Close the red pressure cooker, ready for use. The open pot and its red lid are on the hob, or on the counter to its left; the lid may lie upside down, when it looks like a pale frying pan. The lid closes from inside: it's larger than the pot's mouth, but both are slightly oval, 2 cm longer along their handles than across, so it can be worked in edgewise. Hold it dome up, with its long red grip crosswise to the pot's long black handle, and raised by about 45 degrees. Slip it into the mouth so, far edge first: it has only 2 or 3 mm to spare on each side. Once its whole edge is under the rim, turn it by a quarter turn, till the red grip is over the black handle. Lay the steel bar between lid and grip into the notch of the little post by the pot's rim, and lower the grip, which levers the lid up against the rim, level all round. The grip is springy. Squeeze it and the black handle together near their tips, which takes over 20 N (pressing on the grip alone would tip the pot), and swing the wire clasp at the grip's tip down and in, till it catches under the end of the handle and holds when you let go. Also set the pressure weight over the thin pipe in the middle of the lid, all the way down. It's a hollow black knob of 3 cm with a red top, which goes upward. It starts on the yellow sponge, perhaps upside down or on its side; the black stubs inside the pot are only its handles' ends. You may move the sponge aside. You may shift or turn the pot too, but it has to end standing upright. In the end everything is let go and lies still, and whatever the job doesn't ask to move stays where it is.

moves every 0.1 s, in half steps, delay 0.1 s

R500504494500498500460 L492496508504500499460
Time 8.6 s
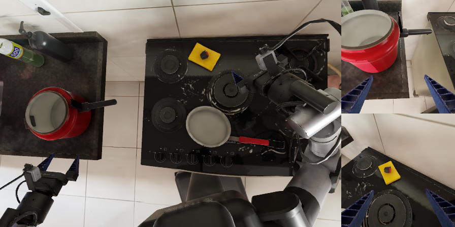C581 R539680307453559566583503556104e596680225 L374682225505561579600497496103e398644112

R501506488498496499460 L483490516509502498460
R502508486498494501460 L478488519511502499460
R502508486498494501471e517494482 L476488519511500499479
R502508486498496501483e520492480 L478488519511500499491
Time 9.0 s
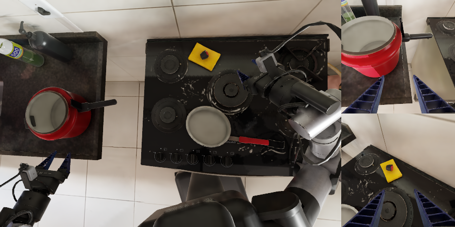C581 R539681305451560564581504559054e597681223 L371681228506556582600497494055e397645113

R504508486498496499493 L478488519511500499500
R502508486500494500500 L478488519509500496500
R503504490 L483492516507500498500
R501504488498496499500 L483492516506502500500
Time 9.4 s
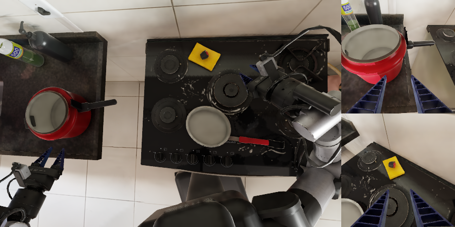C581 R540683302449560561579505561043e599680220 L366678232508550586600496494050e395648117

R502506486498494499500 L481490518509502498500
R504508486498494499500 L478488519511502497500
R504508486498496501500 L479490517509502498500
R502508486498496501500e511498482 L478490519509500498500
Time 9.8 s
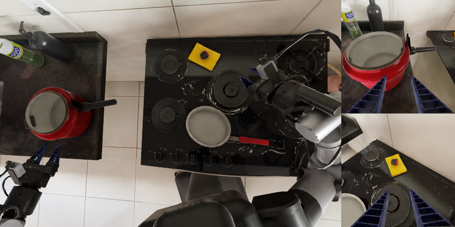C581 R540684299446561558576506565043e600680218 L363676235510544589600495492050e393651120

R502510484498494501500e511498482 L478490519509500498500
R504508485500494500500 L478490519509502496500
R503506490 L484490514507502498500
R501506490500496500500 L485492517505502497500
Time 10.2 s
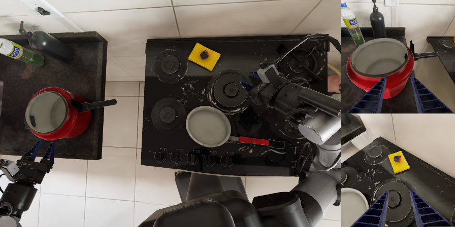C581 R540686296444561556574507567043e601681215 L359674239511539592599494491050e391653125

R500506485498494499500 L484492521e487516532
R502508484498494501500 L480494522503504497500e484516537
R504508485498494501500 L482490522503504495500
R504510486498496501500 L480492522502504494500
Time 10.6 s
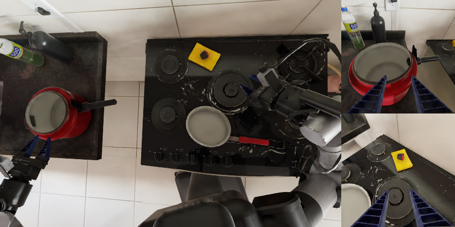C581 R540687293441562552571508570043e602681213 L355673243514537592599492488050e388655131

R504510486498496499500 L482490522503504495500
R502510484498494499500 L480492522503504495500e486512544
R501504490 L488496513e494516531
R502508486498496501500 L494498515495504497500
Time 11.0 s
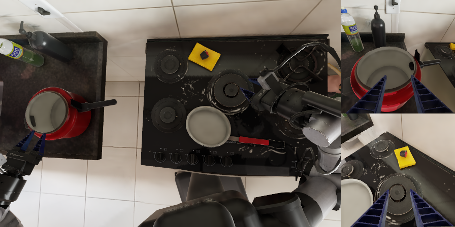C581 R540689291440562550568509572043e602682211 L352671247518535592598489485050e385655138

R504512478496492501500 L494504515487506495500
R505516474496490501500e510496478 L491500518487508495500
R505516474496490501500e512496478 L491502518487508493500
R506510485 L494502515491506496500e490492545
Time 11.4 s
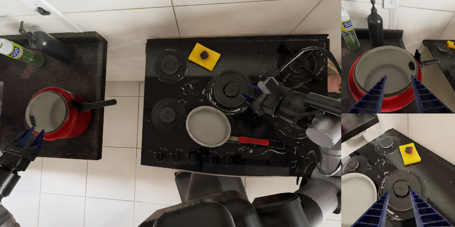C581 R540692285435563543563511577043e603682208 L351672250525542587597483481050e382651146

R504510485498496499500 L497502510490504497500e494494538
R504512478498492499500 L502502509486504496500
R503514472498490501500 L499502510484504498500
R505514474496490501500 L499504510484504498500
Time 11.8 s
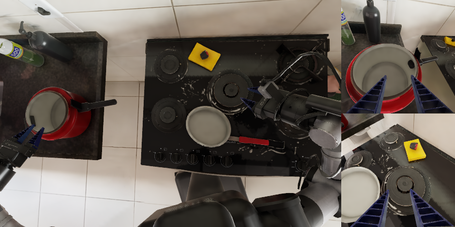C581 R541694281433563539559512580043e604682205 L351673252528550582596480479050e380647155

R505512483496494499500 L500502506488502499500
R504510485498494499500e510492484 L499500504487500501500
R504512478498492499500e511490480 L499502504485502502500
R507516475496492501500 L500502506485502502500
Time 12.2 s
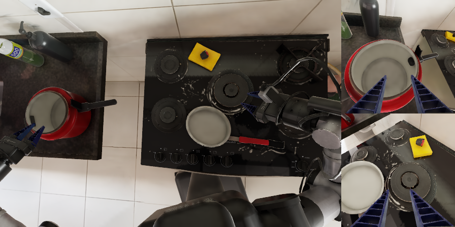C581 R541696278431564535555514583043e604681203 L351674253529557577595478480050e380643160

R505516474496492501500 L500502506483500502500
R505510483 L501500504489500503500
R505510483498494499500 L501496504491500504500
R506512477498490499500 L500502500484498506500
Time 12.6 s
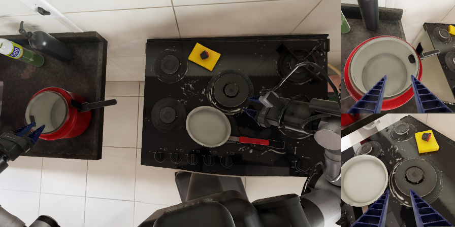C581 R542699273429564529550516585043e606681199 L351674254528566570596478482050e380639166

R507514473496490501500e513486483 L499500502484498506500
R507514475496490501500e515484481 L501500502484498506500
R505510483498494499500 L501500502491498504500
R503508482498494499500 L501500502490500506500
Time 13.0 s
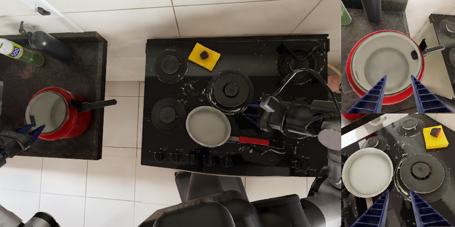C581 R543701268428565523544518588043e607679197 L351674254524574563597480486050e380636170

R503508474498492499500 L500502500485498509500
R503510472496490501500 L501498502485496509500
R503510472496490501500e512486487 L502500501485496509500
R503508482498494499500e513482489 L502498501490500506500
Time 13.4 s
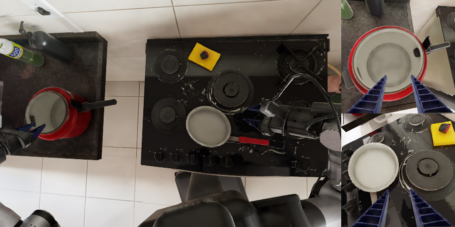C581 R544703263426565517538519590043e608678195 L350675253517582555598485491050e381634172

R503508480498494499500 L501498502490500506500
R501506473498490501500 L500502500487496509500
R502508469496490501500 L502500501485496509500
R503508472496490501500 L502500499485496510500
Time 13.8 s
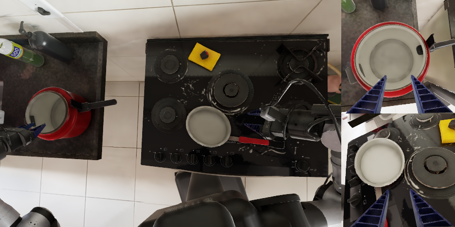C581 R544704258425565512533521592043e609676192 L350675253511587548599490494050e381632175

R503508472496490501500e511482488 L502500501487496511500
R501508471496490501500e514478487 L500502500487498511500
R502510469496490501500 L500502500485496510500
R501508471498490501500 L500502500485496510500
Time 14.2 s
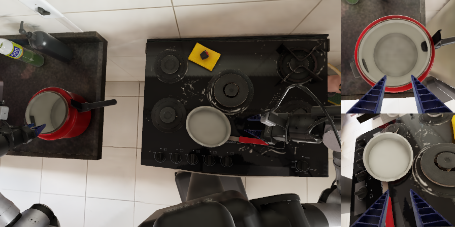C581 R544705253424565505525523594043e611674190 L350676253503592538600498499050e382631179

R502510469496490501500 L500502500487496511500
R502510469496490501500e509484490 L500502500487496511500e507482514
R502510469496490501500e511482488 L500502500485496510500e508482517
R501510471496490501500 L496502499487496511500
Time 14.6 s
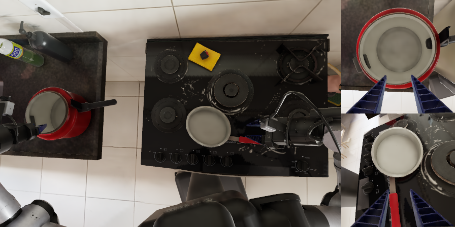C581 R545707247423564498518525595043e612673188 L349676252494596529600506502050e384629182

R501506482498494501500 L500502500492498506500
R500508484498494501500 L501502498492498506500
R501512480498494501500 L500500500490496506500
R501514480498494501500e504490493 L502502501490498506500
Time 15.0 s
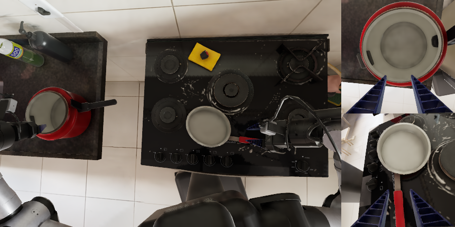C581 R545708244423563494514526595043e612672187 L349677252489597523599510503050e385628185

R501512482498494501500e506488493 L500500500492496506500
R500510484496494499500 L499502498492496506500
R500510485 L500502500492498506500e508484510
R501508488498496499500 L500502500493498504500e506482508
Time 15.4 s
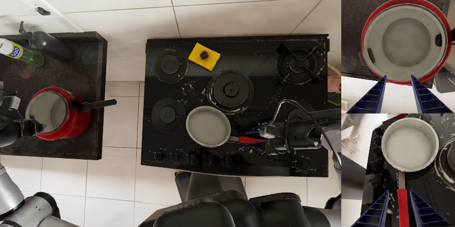C581 R545711240423563490510528595043e613670186 L349677252485597516599515505050e387627188

R501510490 L494498498495498505500
R499510496 L498500499495498505500
R501512496 L500500500495498505500
R501512498 L502500501495498503500
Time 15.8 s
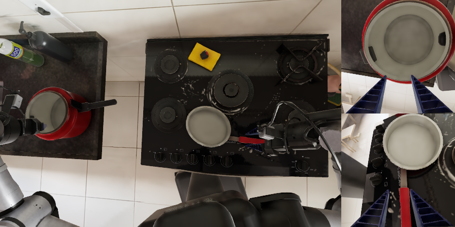C581 R545713239423563488509528595043e612671186 L348677252481597512598519505050e388625190

R501512498 L500500500495498503500
R498510499 L500500500495498503500
R498510499 L500500500495498503500
R501510498 L498500499495498503500e505486503
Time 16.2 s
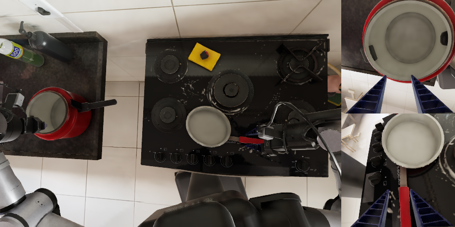C581 R545714239423563488509529595043e612671185 L348677252479597509598521506050e389625192

R501510498499498502500 L501502498495498503500e505484503
R501512498 L495498497496498507500
R498512499 L498500499497500505500
R498510499 L498500501495500503500
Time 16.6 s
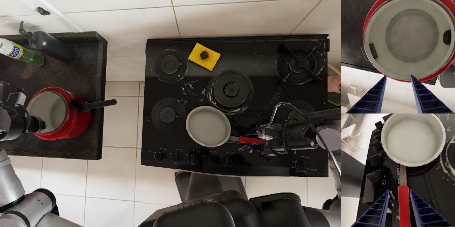C581 R545716239423563488508529595043e612672185 L348678251476597505597523506050e390623193

R500506500
hold
hold
hold
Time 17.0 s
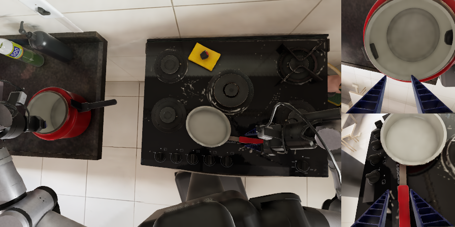C581 R545717238423563487508529595043e611673185 L348678251476597504597524506050e391623195

hold
R499504502502500499500 L498502499499500502488
R501506502504500499500 L498506499497500503488
R500506500506500500500 L496510499498500501493
R501506502506502500500 L496512499498502501500
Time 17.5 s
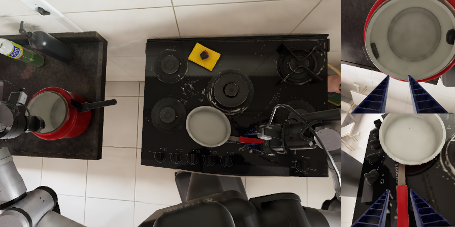C581 R545719239423563489508527596043e611673184 L348678251474597502597526506039e391623195

R501506502506502500500 L494512498
R503506503506500500500 L496510499498502501500
R503506503507500498500 L496510499496500501500
R503502505 L498508499
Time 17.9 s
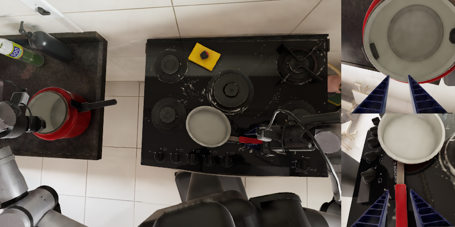C581 R546720239424564492509523597043e610674182 L347680251474596501596526504038e391624195

R500502500502500501492 L498506499498500501490e502490501
R500502500500500500492e490512497 L496508499498502501490e502490499
R500504500500500500495e490512497 L490506497497500503494
R499504502 L492508498
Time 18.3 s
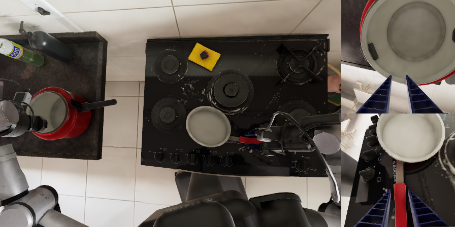C581 R545721239424564493509522597035e609675181 L346682250473596499596527503029e392623197

R500506500 L496508501498502501500
R498504499 L494510498
R498504499 L496512499497500503500
L496508499
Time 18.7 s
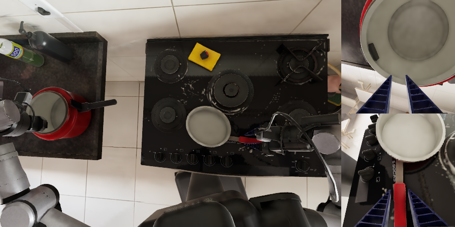C581 R546722239424564493509522597035e609675181 L345683250472596498596528502029e393624198

R500504500 L499508502498502501491
R500504500 L498510499498502501491
R498504499 L496512499498502501495
R498504499 L494512498
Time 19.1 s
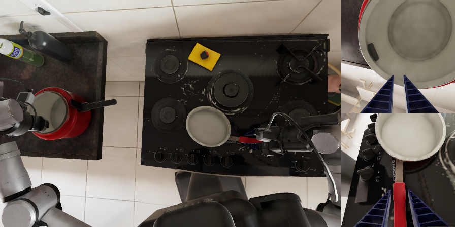C581 R545722239424564493509521597035e608676181 L345685250471596496596529501020e393624198

R499504498 L494510498498500501500
R499504498 L495510497495500503500e506496508
R500504500 L498510499
R500504500 L494506498497502503500
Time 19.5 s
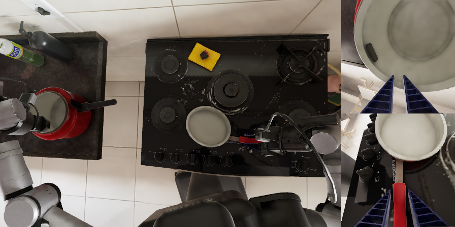C581 R545723239424564493509521597035e608676181 L344687249470595494595531500020e394625199

R500504500 L498508499
R498502499 L499510498498502501500
R498502499 L497510497495502503500
R498504499 L497512497
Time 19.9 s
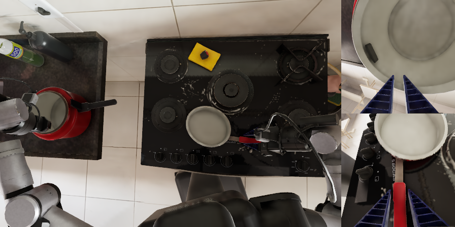C581 R545724239424564493509522597035e608676181 L343688249468594492595532498020e394625199

L499510498
L497510495496500501500
R500502500 L497510495495502503500
R500504500 L499510496
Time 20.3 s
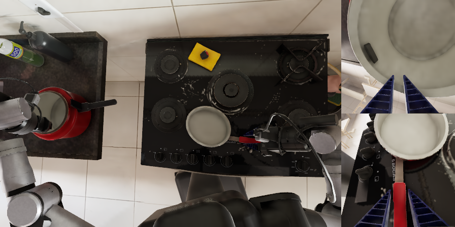C581 R545724239424564493509521597035e608676181 L343690248467594491595532496020e394626200

R499504498 L500510494495502503500
R498502499 L499510496
R499504498 L501508498
R499506498
